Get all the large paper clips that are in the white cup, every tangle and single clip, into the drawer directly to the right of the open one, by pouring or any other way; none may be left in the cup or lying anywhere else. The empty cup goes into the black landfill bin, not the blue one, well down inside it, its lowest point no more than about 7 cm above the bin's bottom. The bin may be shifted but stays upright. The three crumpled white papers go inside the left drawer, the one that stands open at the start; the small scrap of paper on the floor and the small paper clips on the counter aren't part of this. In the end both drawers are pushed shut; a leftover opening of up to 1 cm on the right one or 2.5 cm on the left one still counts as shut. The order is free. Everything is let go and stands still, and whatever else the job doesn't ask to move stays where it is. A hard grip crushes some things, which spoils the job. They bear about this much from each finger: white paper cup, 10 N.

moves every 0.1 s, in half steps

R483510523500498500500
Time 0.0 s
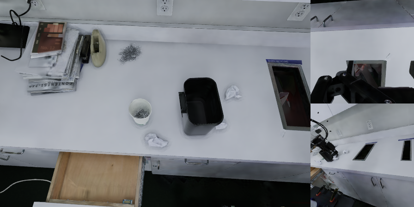C563 R641648275513596524401509514087e595557150

R467518547499494501500
R450526567499492501500
R442530582498492504500
R442530591498494504500
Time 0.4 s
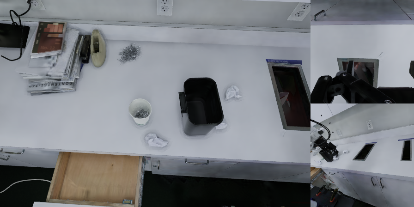C563 R635652281511596524401509509087e597555156

R446528592498494504500
R446526595
R447526597498496504500
R446526595498496504500
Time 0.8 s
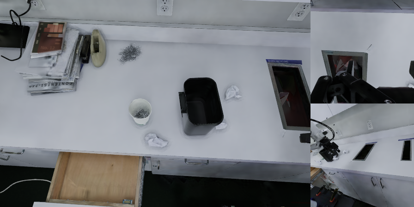C563 R627656293509597524400508505087e600551168

R446528595498494504500
R444528596498494504500
R444528596500494503500
R444530596500494503500
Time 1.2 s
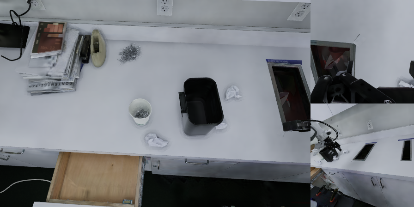C563 R619660304507597523400507500087e601549182

R443530598500496503500
R444530596498496504500
R443530598498496504500
R443530598498494504500
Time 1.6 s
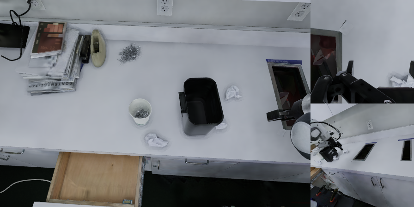C563 R611665315505597522400506496087e601549195

R443528598500494503500
R443530598500494503500
R443530598500494503500
R442530596500494503500
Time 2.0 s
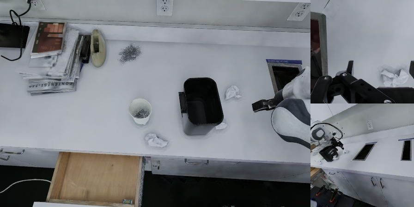C563 R602669326503598521401505491087e599551208

R443530598501494504500
R440530598501494504500
R445528594501494504500
R458520576500494503500
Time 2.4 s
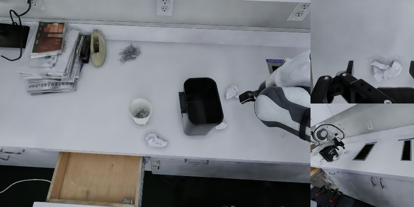C563 R594674337501598521401504488087e597555219

R464516568
R469512558500496503500
R471510551
R472508544498496504500
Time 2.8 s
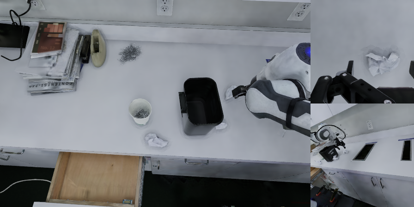C563 R591676343501598522401504486087e596558225

R476506536
R479504530
R480504526
R482502525497496503500
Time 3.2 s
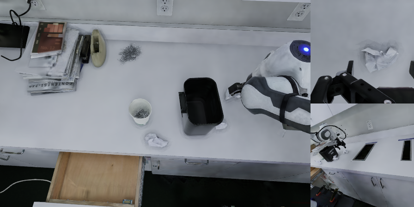C563 R588678348500598522401503485087e595560229

R480502523
R482502522496496501500
R487500515
R490498512
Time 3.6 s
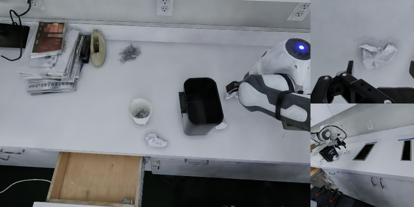C563 R587679350499598522401503485087e595561231

R493496507
R494494505
R494494503
R494494503
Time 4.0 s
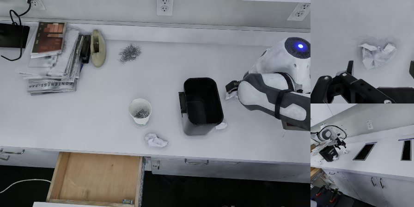C563 R587679350499598521401503484087e595562231

R494496503
R496498504
hold
hold
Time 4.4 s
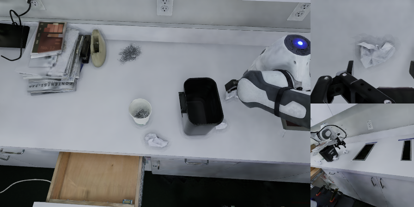C563 R586678351499598520401502483087e595562232

hold
hold
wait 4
R503516503
R501534507
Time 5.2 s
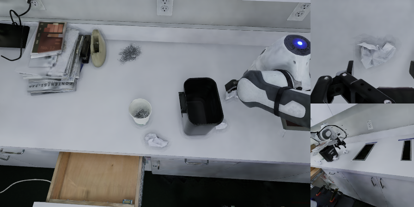C563 R586678351499598520401502484087e595562232

R499550511
R499560517
R499564525
R499564528506500500500
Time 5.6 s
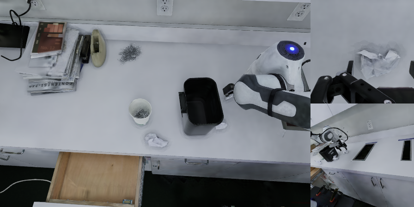C563 R586687351499598518401502483087e594565237

R500558530507500502500
R499552528507500502500
R499542525507500502500
R500534524506500500500
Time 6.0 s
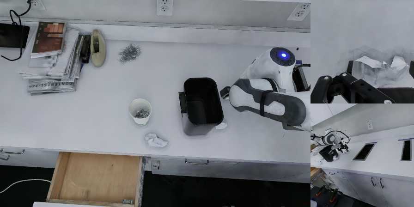C563 R586695353499598518401502483087e594569241

R499520520506500500500
R499510517506500500500
R501504516507500502460
R501500513507500502460
